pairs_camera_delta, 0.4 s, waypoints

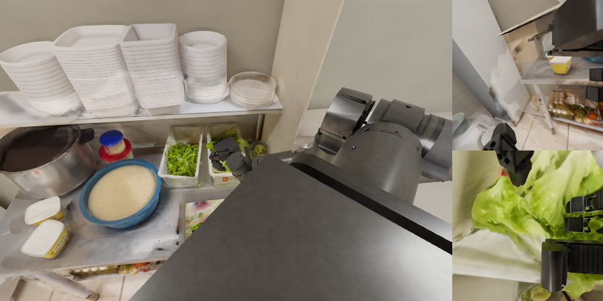R -9 54 1051, 7 71 70, -14 70 -70, 67, tips -59 -53 144, -77 -130 143, -52 -147 140, -5 -90 64. L -591 531 456, -83 15 53, 35 -60 72, 129, tips -62 47 147, -95 192 126, -74 219 119, -11 105 32. Base. Head -48 48. Camera 893, 1 -68 -73

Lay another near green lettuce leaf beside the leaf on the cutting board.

R: position x=+0 y=+2 z=+1 rotation rx=-0.2 ry=+0.2 rz=-0.1 grip=-3 thumb thumb_x=+0 thumb_y=-1 thumb_z=+0 middle middle_x=-1 middle_y=-2 middle_z=+0 ring ring_x=+0 ring_y=+0 ring_z=+0 | L: position x=+0 y=+0 z=+0 rotation rx=+0.0 ry=-0.1 rz=+0.1 index index_x=+0 index_y=+0 index_z=+0 | head pan=+0.1 tilt=-0.1
